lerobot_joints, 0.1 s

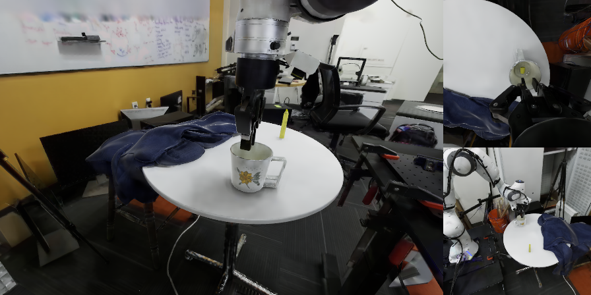R joints 20 20 -5 -129 5 149 16, 521 147 110, 0 2 -100, 8 100 2, 26. Camera 460 521 282, 27 -85 -45, -94 -33 4
{"j1.pos": 20.1, "j2.pos": 19.6, "j3.pos": -4.6, "j4.pos": -129.3, "j5.pos": 4.6, "j6.pos": 148.5, "j7.pos": 15.6, "grip.pos": 29}

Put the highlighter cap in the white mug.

{"j1.pos": 21.0, "j2.pos": 8.8, "j3.pos": -5.6, "j4.pos": -129.1, "j5.pos": 1.2, "j6.pos": 136.8, "j7.pos": 18.5, "grip.pos": 29}
